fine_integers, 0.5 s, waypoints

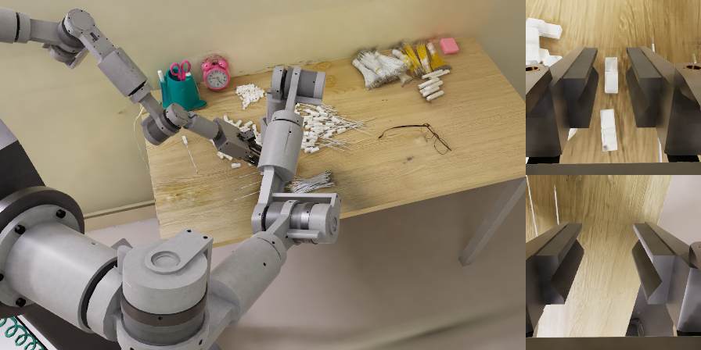R 509 -118 127, 1 0 -100, -31 -95 0, 33. L 598 21 25, 61 -23 -76, -36 -93 0, 19. Camera -33 -652 1188, 40 43 -81, 73 -68 0
50852,-11777,12688,31002,-4910,98,3304,59789,2081,2549,27922,-5181,10292,1879

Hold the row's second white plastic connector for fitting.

50429,-11753,12300,30979,-4811,21,3400,59955,2113,1898,27944,-5175,10230,1966
